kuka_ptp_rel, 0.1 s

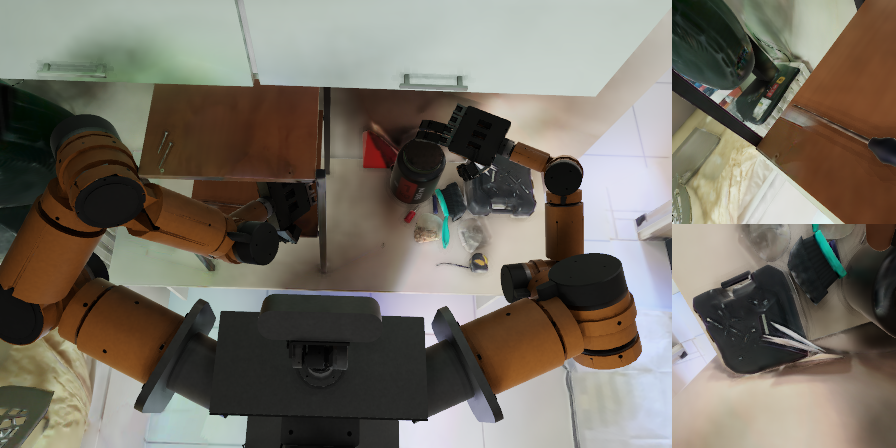R joints 127 -81 105 87 65 -63 107, 554 -350 304, 19 -11 -98, -88 -47 -12, 123, tips -93 -56 162, -160 -187 138, -136 -209 135, -37 -91 42, -19 -109 35. L joints 139 -103 -127 -98 140 -41 88, 334 148 396, 12 67 -73, 97 -24 -6, 12, tips -99 81 143, -96 110 138, -53 102 133, -37 90 43, -18 109 35. Camera -149 -13 1515, 36 -1 -93, 3 -100 2

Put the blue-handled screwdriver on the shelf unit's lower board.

R: GRIP(122.6)
L: PTP_REL {A1 0.16, A2 -0.03, A3 0.04, A4 0.08, A5 0.05, A6 0.00, A7 0.03}
L: GRIP(9.7)
